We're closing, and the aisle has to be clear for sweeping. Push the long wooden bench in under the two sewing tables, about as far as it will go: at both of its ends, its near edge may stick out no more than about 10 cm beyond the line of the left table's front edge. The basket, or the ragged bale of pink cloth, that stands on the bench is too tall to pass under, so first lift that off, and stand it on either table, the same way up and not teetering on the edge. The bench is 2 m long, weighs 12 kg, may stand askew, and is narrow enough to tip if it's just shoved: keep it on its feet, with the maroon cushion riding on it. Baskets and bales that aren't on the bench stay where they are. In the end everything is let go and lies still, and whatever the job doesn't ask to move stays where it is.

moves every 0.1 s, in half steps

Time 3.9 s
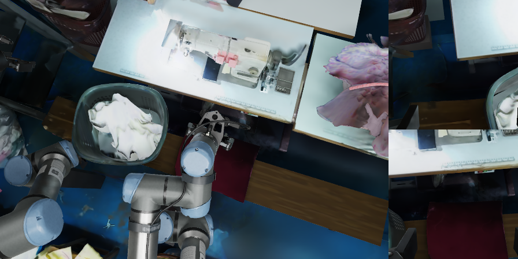C578 R514748300518590541593498463088 L351748364518589542592499462087

R494510507497498503500
R480540524491490508500
R459584546482482519500
R438626564475472528500
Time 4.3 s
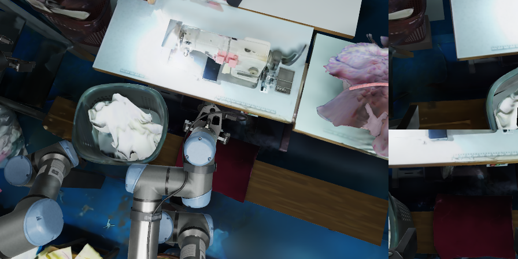C578 R509758305508593535596503471088 L351748364518589542592499462087

R424656570472468541500
R413674566470464548500
R408680555474466555500
R407674542477470558500
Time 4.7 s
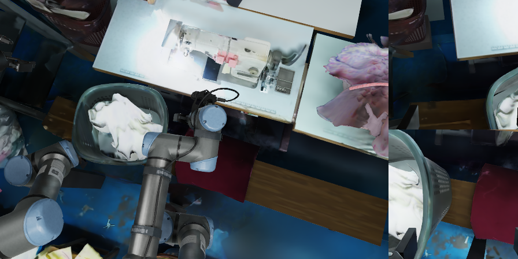C578 R493788317473595517595529489088 L351748364518589542592499462087

R415658530482476560500
R425636519485482557500
R439610511491486550500
R455580506494492537500
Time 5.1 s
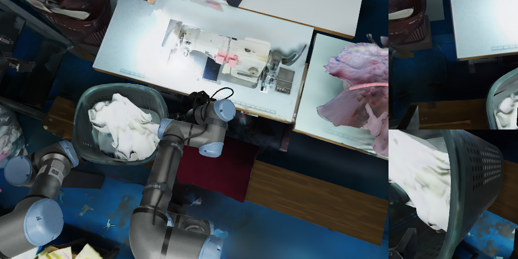C578 R481810320444583505583556495088 L351748364518589542592499462087

R473548503498496525500
R489520500498500512500
R500506500
hold
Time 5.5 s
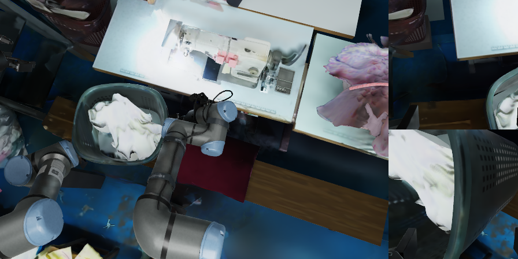C578 R477816321436576503576565496088 L351748364518589542592499462087

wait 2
L496526495495498498500
L484592479478496490500
L474680450457492477500
L478744414443490464500
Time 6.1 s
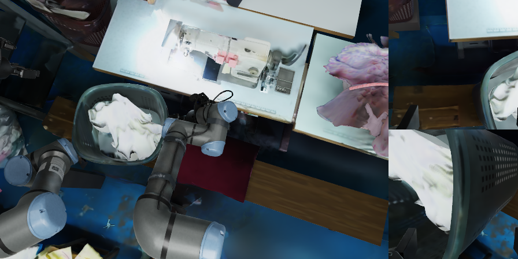C578 R478816321436576503576565496088 L348769358525593527593485466087

L501764382437486451500
L533746364440484443500
L558702366448482440500
L568646390460484448500
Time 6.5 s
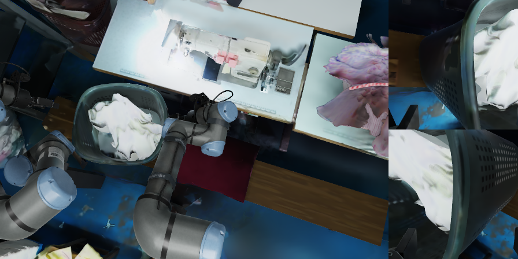C578 R478816321436576503576564496088 L353807338551586501585449484087

L552586429476488465500
L526536469491494484500
L506508493
hold
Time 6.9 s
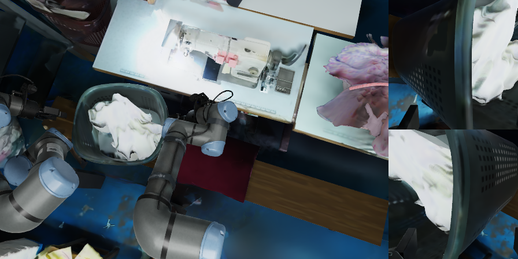C578 R478816321436576503576564496088 L359818329564577496577436495087

hold
hold
R491508500 L508508499
R483516501 L516518497
R474524500 L523524497
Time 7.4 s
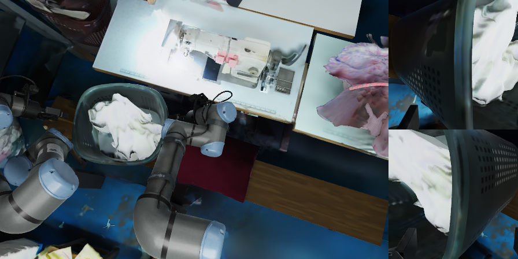C578 R477818321436577504576564496088 L361820329564577496577436495087

R470524500 L523524499
R470524500 L522524499
R471522499 L522524499
R476520500 L517520499
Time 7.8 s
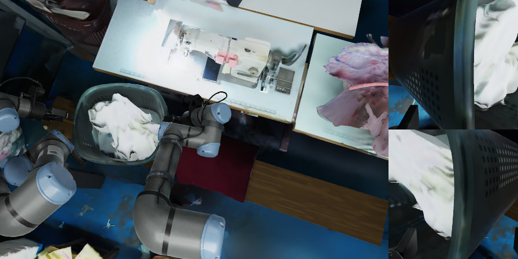C578 R472822321436577504576564496088 L365824329564577496577436495087

R478518499 L516518497
R480518500 L514518498
R480518500 L514518498
R482516499 L513514499
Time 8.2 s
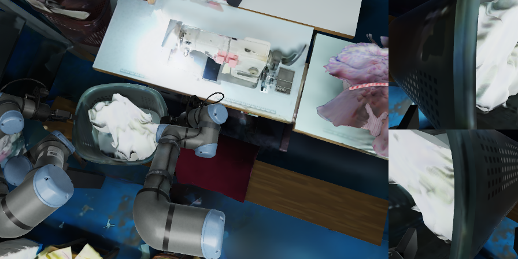C578 R470825321436577504576564496088 L367827329564577496577436495087

R482514499 L513512499
R484512498 L511512500
R485512500 L510512498
R488508498 L506508498
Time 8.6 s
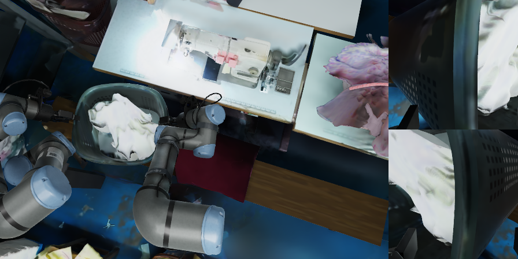C578 R468827321436577504576564496088 L369829328564577496577436495087

R489506500 L506506498
R488506498 L506506499
R488508498 L508508499
R488508498 L506508499
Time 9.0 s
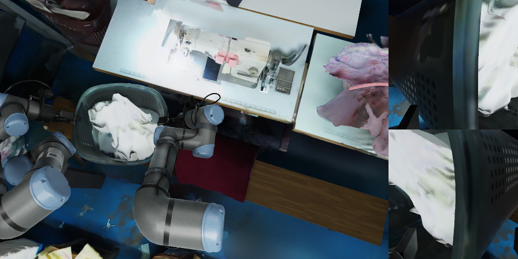C578 R467828321436577504576564496088 L370830328564577496577436495087

R488508498 L506506499
R488506498 L506506499
R490506498 L506506499
R491504500 L504506500
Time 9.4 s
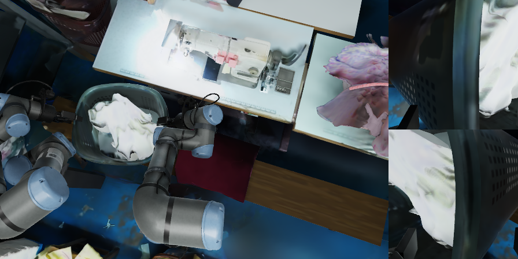C578 R466829321436577504576564496088 L371831328564577496577436495087

R491506500 L504504500
R491506500 L504504498
R490506498 L504504498
R490504498 L504506498
